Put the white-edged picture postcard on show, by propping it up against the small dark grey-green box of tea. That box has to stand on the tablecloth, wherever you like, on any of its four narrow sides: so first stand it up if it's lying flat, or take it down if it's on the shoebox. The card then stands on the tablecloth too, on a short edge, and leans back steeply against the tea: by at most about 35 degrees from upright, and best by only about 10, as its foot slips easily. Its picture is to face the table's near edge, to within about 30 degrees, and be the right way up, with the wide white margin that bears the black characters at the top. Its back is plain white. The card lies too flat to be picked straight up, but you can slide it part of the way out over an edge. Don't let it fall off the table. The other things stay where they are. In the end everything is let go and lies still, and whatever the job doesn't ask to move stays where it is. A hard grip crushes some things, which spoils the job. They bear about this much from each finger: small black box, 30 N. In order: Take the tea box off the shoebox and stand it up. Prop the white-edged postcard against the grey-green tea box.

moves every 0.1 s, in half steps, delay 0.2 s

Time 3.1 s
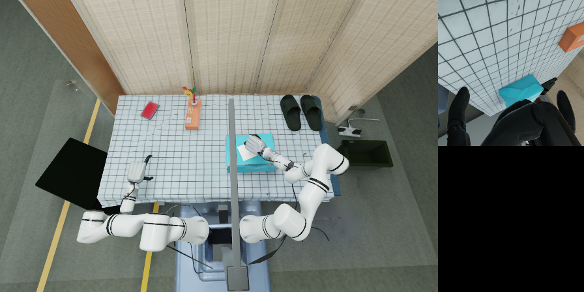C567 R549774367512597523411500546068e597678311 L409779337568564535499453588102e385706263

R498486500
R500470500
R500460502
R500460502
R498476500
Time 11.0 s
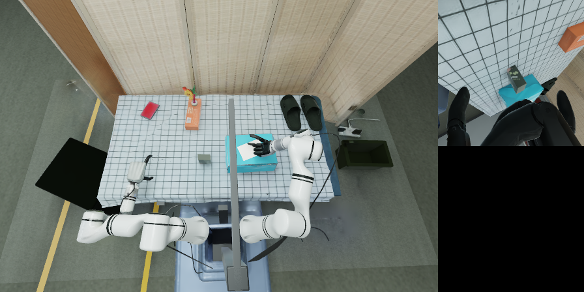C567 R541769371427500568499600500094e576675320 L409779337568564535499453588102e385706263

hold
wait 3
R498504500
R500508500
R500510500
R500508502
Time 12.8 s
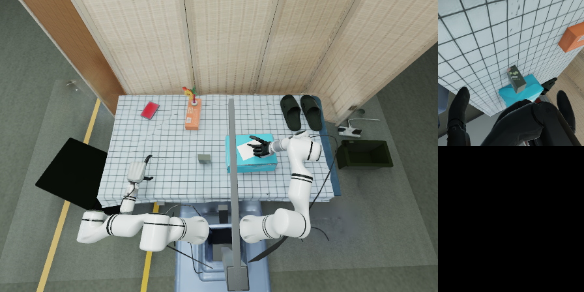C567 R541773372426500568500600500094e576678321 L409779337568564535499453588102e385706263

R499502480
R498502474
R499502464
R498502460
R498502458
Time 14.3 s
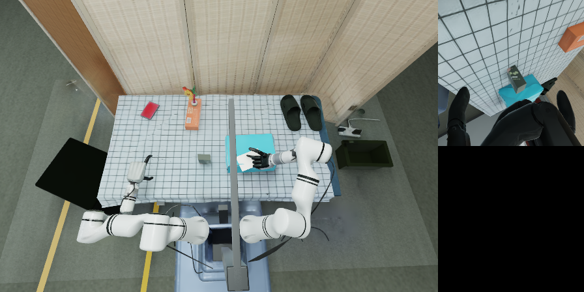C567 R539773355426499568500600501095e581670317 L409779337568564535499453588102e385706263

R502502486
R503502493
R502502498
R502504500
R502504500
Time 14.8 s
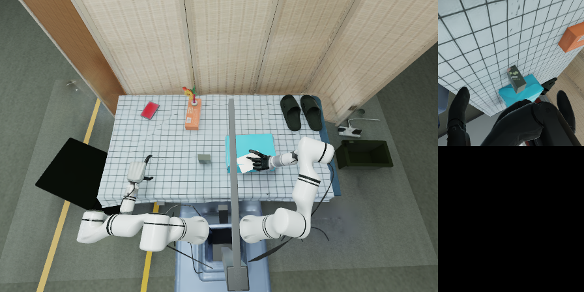C567 R539773352426500568500600500095e582669316 L409779337568564535499453588102e385706263

R500500500
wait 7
R503490491500500502496
R504480483
R507476463503496504479
R508478446503494506480
R514494431499498504465
R515506423499500504476
R510530434496502503476
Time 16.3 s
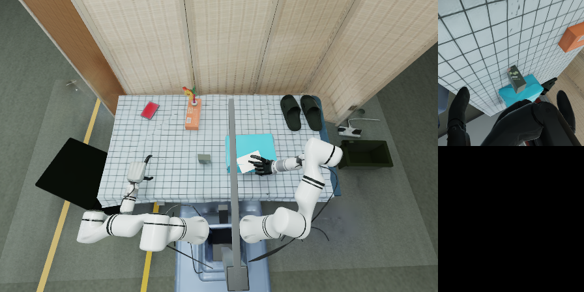C567 R541770343424498565498600501069e587667313 L409779337568564535499453588102e385706263

R507550450496504499487
R496568472498506498492
R490578487498508498500
R486570502500508498500
R487558506502506498500
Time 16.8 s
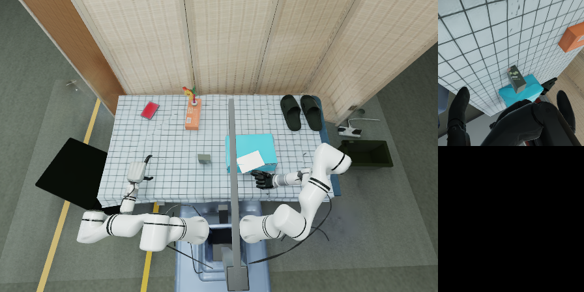C567 R542781329424500565499600500034e597675310 L409779337568564535499453588102e385706263

R491532507
R497510507
R499498506
R499496504
R497496505
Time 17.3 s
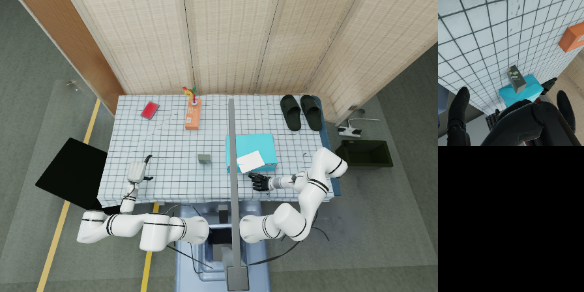C567 R541791329426501568501600500033e600685310 L409779337568564535499453588102e385706263

R497498505
R498498502
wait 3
R491500509
R485500518502502502500
R476502526
R474504528502504500500
R476504528
R481504523502504500500
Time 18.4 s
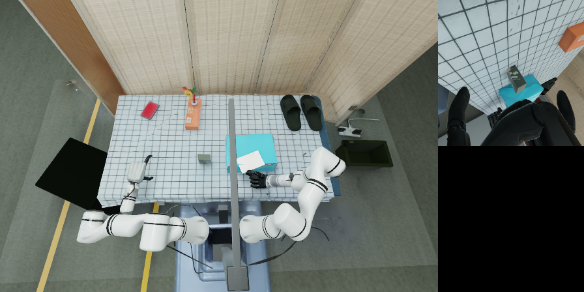C567 R537791333427498569500600502033e599686311 L409779337568564535499453588102e385706263

R490504512502500500470
R499502504500502500470
hold
hold
hold
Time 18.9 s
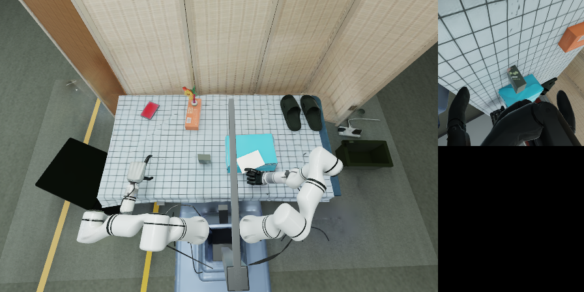C567 R533791337428497569500600504000e598687312 L409779337568564535499453588102e385706263

hold
R501482494
R501460494
R499450496
R500450498
R502472498
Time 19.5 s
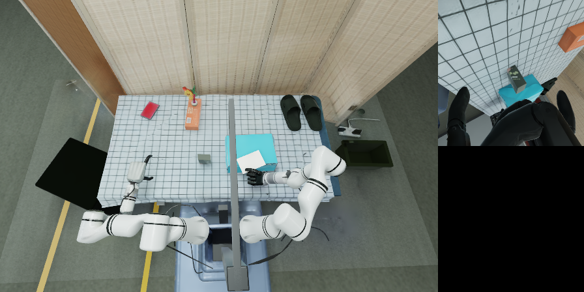C567 R534786336428497569500600503000e598684311 L409779337568564535499453588102e385706263

R502492502
hold
hold
hold
R475484498492508513500
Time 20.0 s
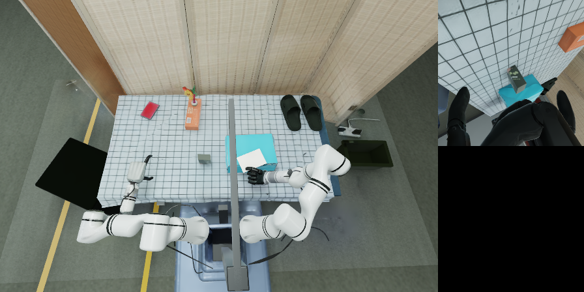C567 R534781336428497570500600504000e598678310 L409779337568564535499453588102e385706263

R450468493486514526500
R421448485480516541500
R409436485473522552500
R398430483470518555500
R399430485466518556500
R399432485464514554500
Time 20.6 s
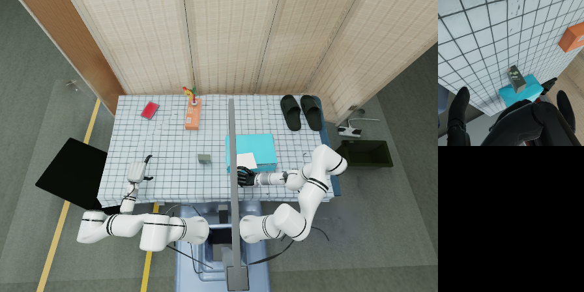C567 R518771334443492582468594487000e597682312 L409779337568564535499453588102e385706263

R403436484460510555500
R409448485457508549500
R413456487454506545500
R415466486450504544500
R415472486450504542500
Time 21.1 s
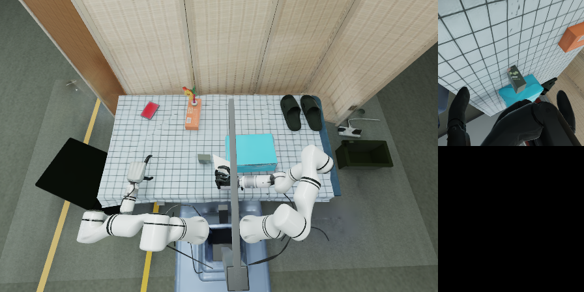C567 R495757331457503590429560463000e591693316 L409779337568564535499453588102e385706263

R413474485447502538500
R413476487441500539500
R413476489443498537500
R413478487444496535500
R426480489452496529500
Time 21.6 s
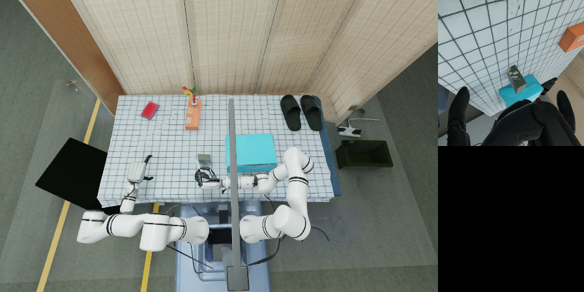C567 R473752328453533582415508448000e578706320 L409779337568564535499453588102e385706263

R440482491461498524500
R467488497480500513500
R490494499495500505500
hold
hold
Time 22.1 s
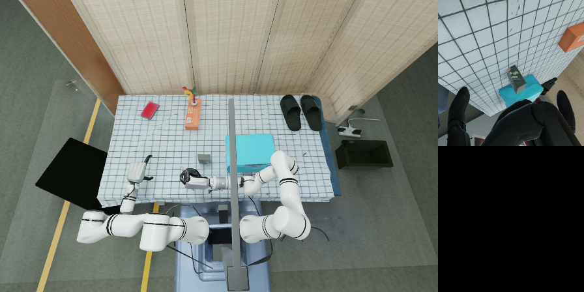C567 R459748325443548567418474449000e568714319 L409779337568564535499453588102e385706264

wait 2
L512494502497514496493
L525486502493526491493
L531478505489538492487
L539476506486546490490
L544474508482550490484
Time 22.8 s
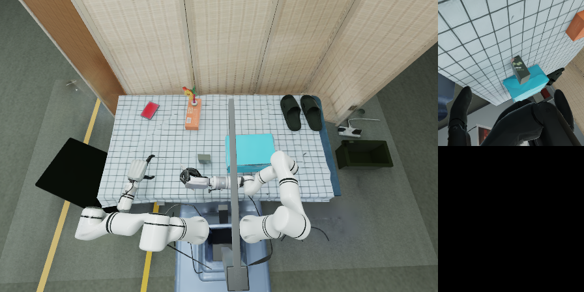C567 R459748326443548567418474449000e568714319 L413777337576561524507456589094e385703267

L546472507478552491489
L544470510475552496484
L546470511473550498489
L550468511470546502487
L552466508466546505493
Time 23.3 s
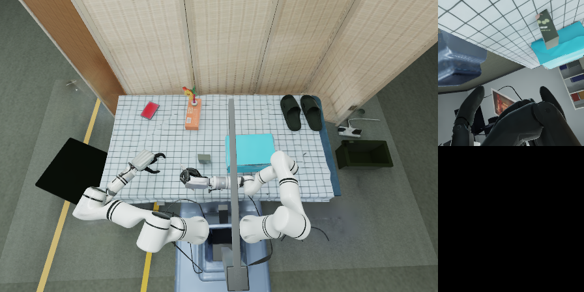C567 R459748326443548567418474449000e568714319 L425769339583550476542472586064e388694283

L556464508461544510494
L558464510462544514500
L557464506462540518500
L557468502463538522500
L546476495471530521500
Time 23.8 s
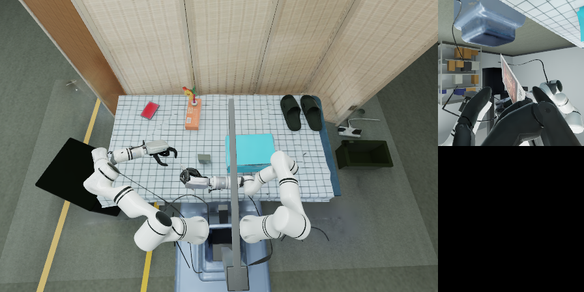C567 R459748326443548567418474449000e568714319 L440760340564536432572503569050e401685302

L538482494478524517500
L517492493487512510500
L506498499498506502500
L498502498
hold
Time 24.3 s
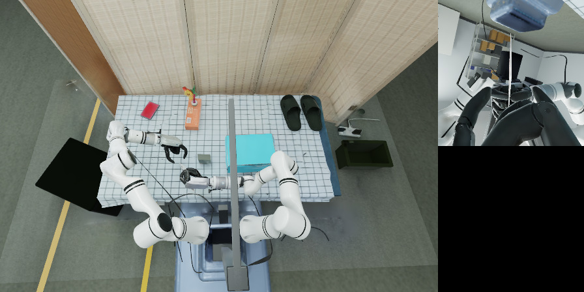C567 R459748326443548567418474449000e568714319 L449755340545527415582525551050e413683312

hold
hold
L504506489
L511508478500502498500
L520508469499504496500
L523508464501504496500
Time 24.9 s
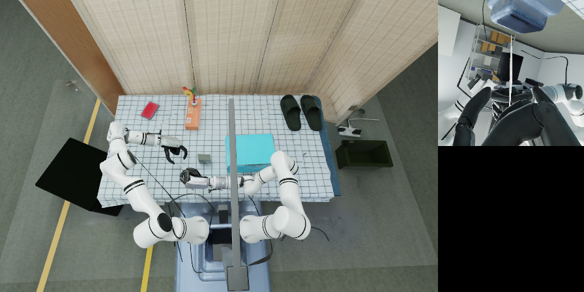C567 R459748326443548567418474449000e568714319 L450756338544527415583525551050e413682312

L521508467
L518506473499502496500
L510502486501502496460
L505500495502500498460
L502498500500498500484
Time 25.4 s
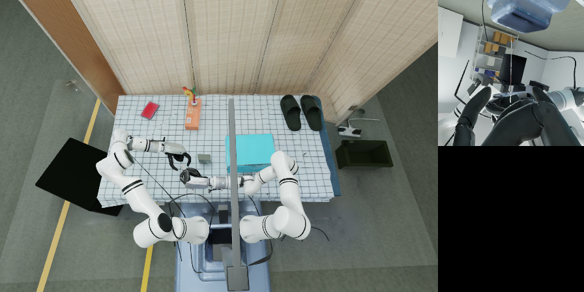C567 R459748326443548567418474449000e568714319 L454758330542526413585522548035e413677311

hold
hold
hold
R500502500500500498536
R500502500500500498536
R500500500500500500522
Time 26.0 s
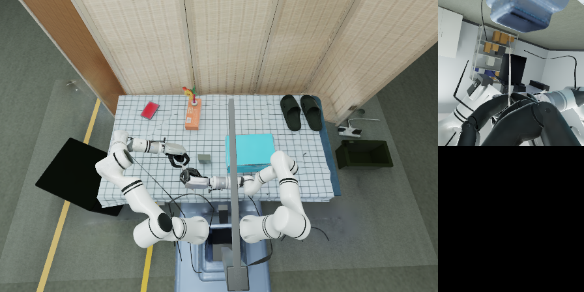C567 R459748326443548567418474449004e568714319 L454758330543526414585522549001e413677310

R500498500500500500506
hold
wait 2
R512490486
R526478472
R546476467498500502506
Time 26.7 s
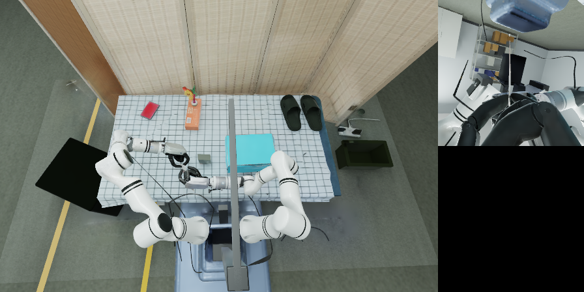C567 R459748325443548567418474449027e569714319 L454758330543526414585522549000e413677310

R558478471500500502506
R575482485501500504511 L508514511500494512500
R585486498501500504510 L517526522502488524500
R592494509503500504514 L527534530503482534500
R593496512503500504511 L529540534504478540500
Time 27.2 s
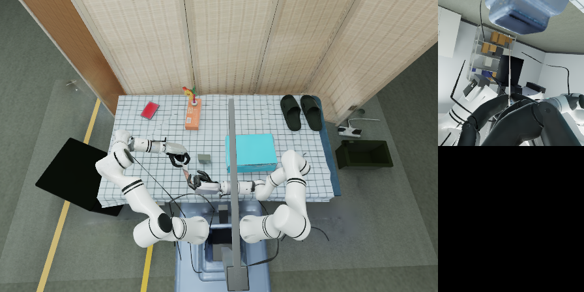C567 R473742319442547567419473448033e580710318 L456760332544529415582526551000e415674310

R595498516502500502514 L531542534508476541500
R595496514500500502511 L531540532510476543500
R597496514500500500511 L526536528514474540500
R597496514500500498508 L526534526516474540500
R595496512502502498506 L523530521518474538500
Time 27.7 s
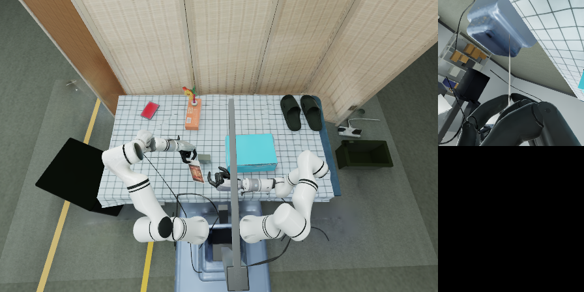C567 R497742322441546566420471448048e593702314 L463770341547550427556546568000e426660310

R593496511499502496500 L526526514519478532500
R553498506 L515514506511484517500
R541496506 L512510514519482519500
R547498503500500498500 L517512520528480524500
R535498503 L522514513532482524500
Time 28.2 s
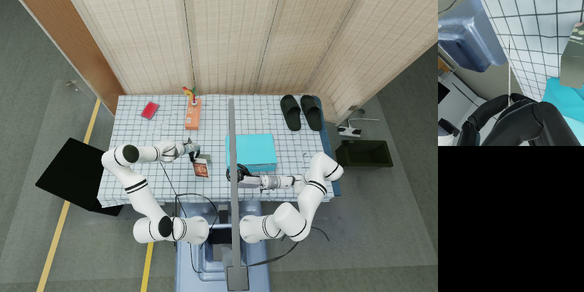C567 R516741325443547567418473449051e601695309 L468776346544571445528547584000e424662310

R512498500 L518512510534484523500
L515514508529488520500
L513518508526490514500
L508524511520494509500
L504532512511496506500
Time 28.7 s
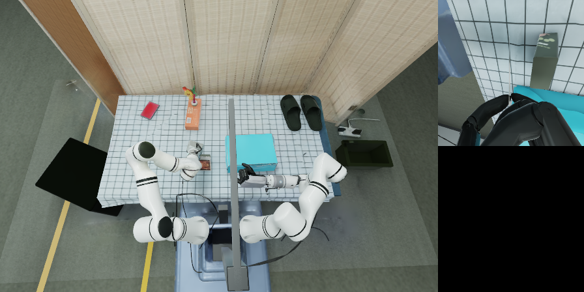C567 R521741325443548567418474449051e603693308 L472779350537589475505525597000e433675318

L502530514505498503500
L500528514
L499516508
L498508502
hold
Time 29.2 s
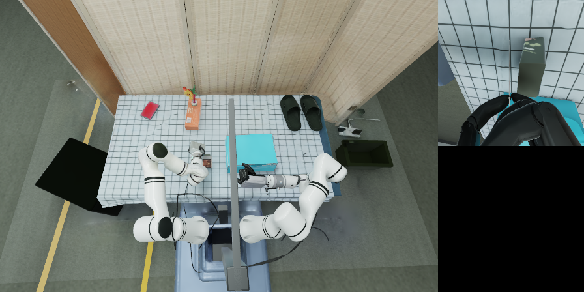C567 R521741325443548567418474449051e603693308 L473785352534592482502518598000e440684321

hold
L499504504
L499508504
L501510504
L500512502
L501510504
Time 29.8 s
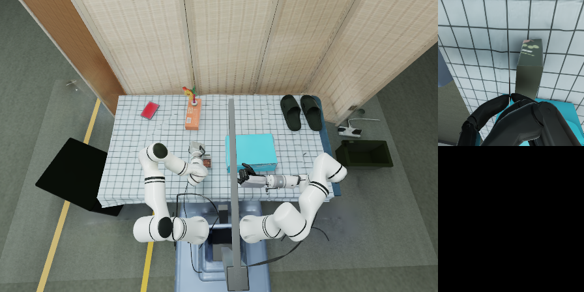C567 R521741325443548567418474449051e603693308 L473786353534592482502518598000e440686321

L499510504
L501510504
L501512504
L500500500
L500500500
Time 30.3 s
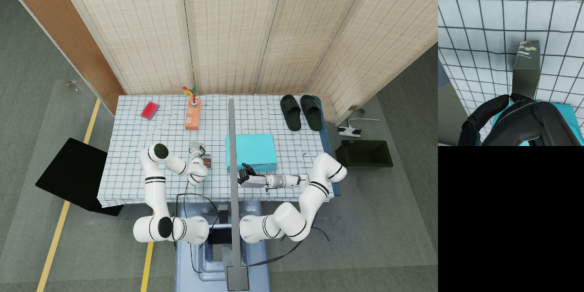C567 R521741325443548567418474449052e603693308 L473788354534593483502518598000e440687321

hold
hold
L500500500502500500531
L500500500502500500531
L500502500500500500520
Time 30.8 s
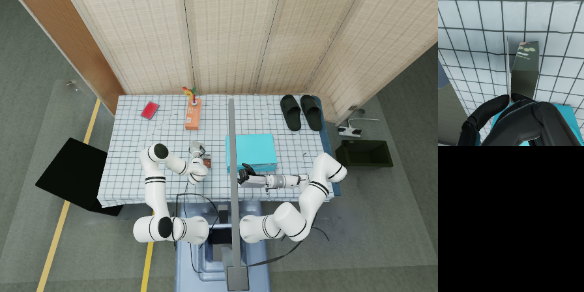C567 R521741325443548567418474449052e603693308 L473788355534592482502518598004e440687321

L500502498500500500505
hold
hold
hold
L494484503
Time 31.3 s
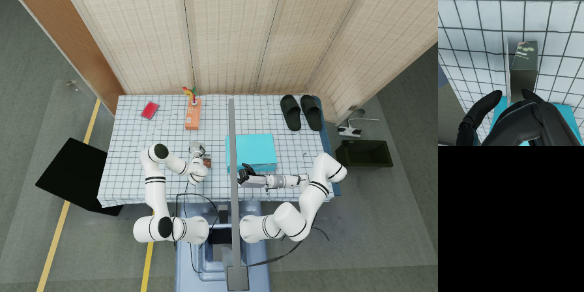C567 R521741325443548567418474449052e603693308 L473788355534593483502517598023e440687321

L489468506
L480448513500500500505
L478438513500500500505
L464430513502498500512
L453428511502500498511
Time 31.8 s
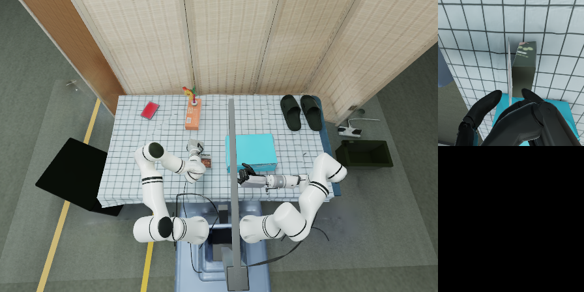C567 R521741325443548567418474449052e603693308 L470782356533593482502518598024e436681320

L437430509500500498520
L428432509500498500517
L436442505502498500519
L446450504502498498513
L472472502500500498508
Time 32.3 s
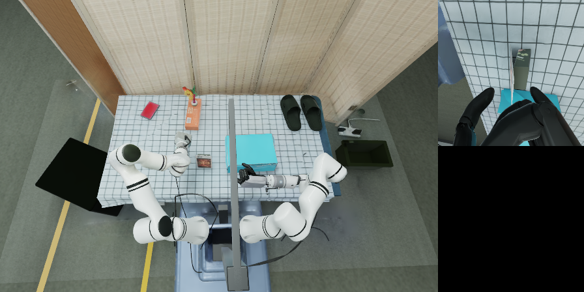C567 R521741325443548567418474449052e603693308 L455765358533593482502518598047e423664311

L490488503
hold
hold
hold
hold
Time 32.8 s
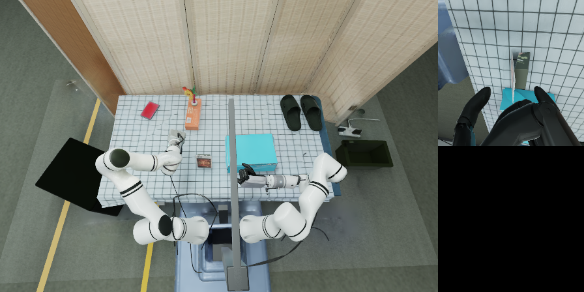C567 R521741325443548567418474449052e603693308 L450761358534592482502518598053e418659306

hold
hold
hold
hold
hold
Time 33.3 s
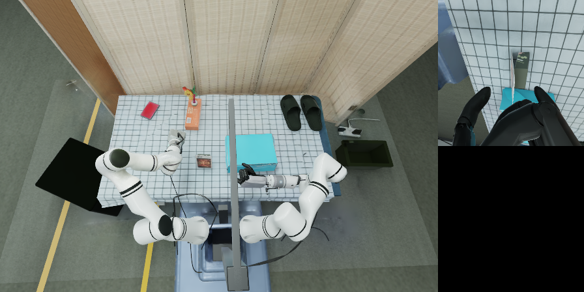C567 R521741325443548567418474449052e603693308 L450760358534592483502518598053e418659306

hold
hold
hold
hold
hold
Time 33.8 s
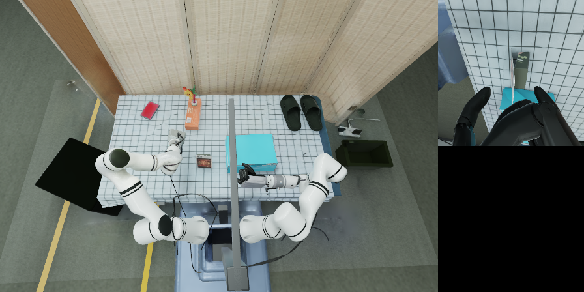C567 R521741325443548567418474449052e603693308 L450760358534592483502518598053e418659306

done
